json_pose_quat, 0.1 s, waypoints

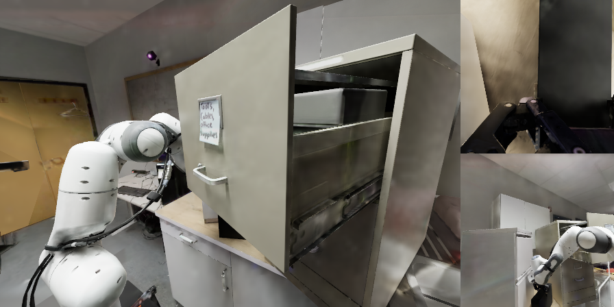R 632 -99 143, 14 -33 -93, -92 -39 0, 56. Camera -87 -498 652, 81 54 -23, 55 -84 -5
{"arm": {"position": [0.632, -0.099, 0.143], "rotation": [0.098, 0.819, -0.545, 0.152], "gripper": 0.056}}

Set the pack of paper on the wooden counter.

{"arm": {"position": [0.628, -0.104, 0.137], "rotation": [0.106, 0.816, -0.546, 0.159], "gripper": 0.082}}
